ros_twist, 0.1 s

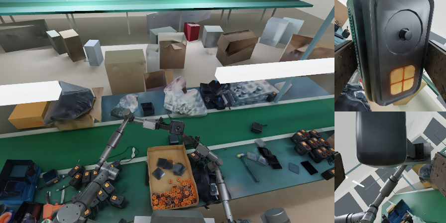R 539 -78 354, 31 82 48, 75 10 -65, 78. L 568 13 404, -33 -94 14, -69 33 64, 60. Camera -120 46 1252, 70 -1 -71, 2 -100 3

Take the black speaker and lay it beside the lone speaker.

right_twist: {linear: {x: 0.002, y: 0.003, z: -0.003}, angular: {x: 0.00, y: 0.04, z: -0.04}}
right_gripper: {position: 0.078}
left_twist: {linear: {x: 0.000, y: 0.000, z: 0.000}, angular: {x: 0.00, y: 0.00, z: 0.00}}
left_gripper: {position: 0.037}
